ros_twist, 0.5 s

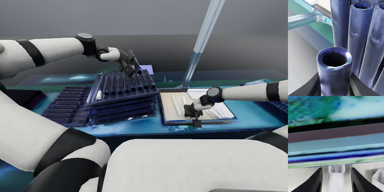R 407 -245 42, 13 -2 -99, 10 100 0, 33. L 528 97 327, 31 -63 -71, -19 69 -70, 30. Base. Camera 62 59 597, 69 0 -72, 0 -100 0

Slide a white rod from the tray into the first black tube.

right_twist: {linear: {x: 0.004, y: 0.002, z: 0.003}, angular: {x: 0.01, y: -0.02, z: 0.00}}
right_gripper: {position: 0.034}
left_twist: {linear: {x: 0.000, y: 0.000, z: 0.000}, angular: {x: 0.00, y: 0.00, z: 0.00}}
left_gripper: {position: 0.017}
cmd_vel: {linear: {x: 0.000, y: 0.000}, angular: {z: 0.000}}
